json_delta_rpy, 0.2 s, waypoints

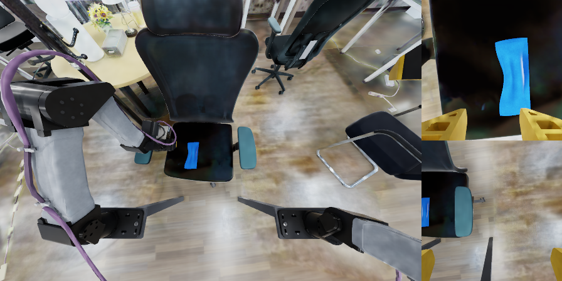R 270 -356 713, 45 0 -89, -2 -100 -2, 93. L 335 232 215, 35 -20 -91, -11 -98 18, 39. Camera 97 0 848, 38 0 -93, 0 -100 0

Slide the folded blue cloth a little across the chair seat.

{"right": {"position": {"x": -0.1, "y": 0.0, "z": 0.2}}, "left": {"position": {"x": 1.6, "y": -0.9, "z": -0.1}, "rotation": {"roll": -0.2, "pitch": -0.2, "yaw": 0.1}, "grip": 0.43}}
